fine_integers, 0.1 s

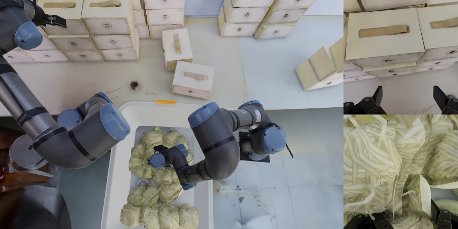R -132 51 -188, 0 -1 -100, -4 -100 1, 70. L 375 529 411, 47 -1 -88, -2 -100 0, 87. Camera -200 -15 1087, 31 2 -95, 9 -100 1
-13225,5082,-18757,31359,-639,-17,7027,37482,52910,41124,30407,-371,7544,8734

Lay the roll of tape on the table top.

-13147,4999,-16884,31365,-636,-17,6952,37483,52910,41129,30408,-370,7546,8741
